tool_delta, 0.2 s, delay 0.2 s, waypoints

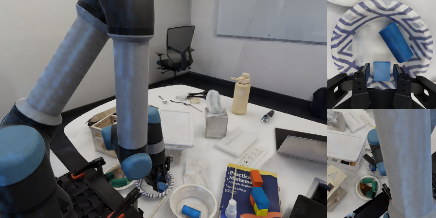R -29 604 587, 10 99 -7, 61 -1 80, 40. Camera 641, -1 44 90, 100 3 0

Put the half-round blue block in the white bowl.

R499501509499501500500
